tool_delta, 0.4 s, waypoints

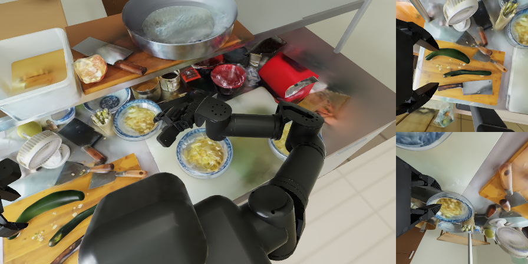R -157 733 524, -59 73 34, -63 -68 38, 40. L -493 629 146, 10 99 9, 58 1 -81, 89. Camera 819, 0 83 55, 100 0 0

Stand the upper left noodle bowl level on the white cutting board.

R501498543500500499490 L500500500500500500499
